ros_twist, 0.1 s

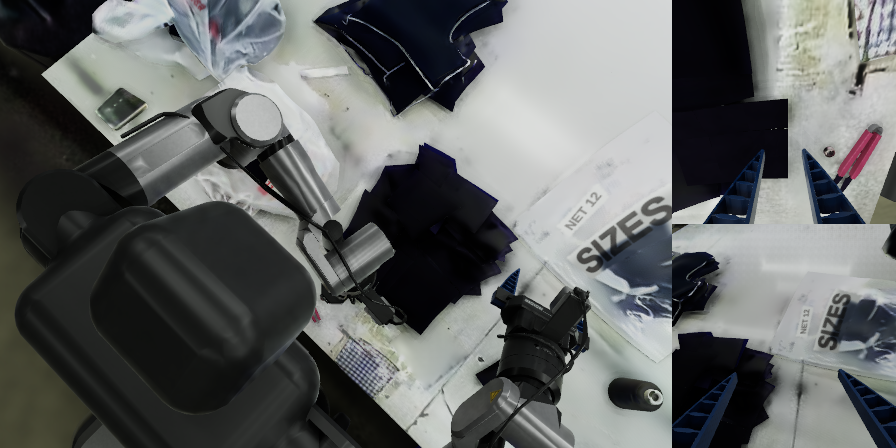R 440 -322 231, 79 21 -57, 23 -97 -3, 101. L 237 -47 33, 1 0 -100, -100 1 -1, 36. Camera 110 -144 1150, 18 17 -97, 69 -72 0

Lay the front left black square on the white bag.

right_twist: {linear: {x: 0.000, y: 0.000, z: 0.000}, angular: {x: 0.00, y: 0.00, z: 0.00}}
right_gripper: {position: 0.101}
left_twist: {linear: {x: 0.004, y: -0.006, z: -0.026}, angular: {x: -0.02, y: 0.01, z: 0.01}}
left_gripper: {position: 0.034}
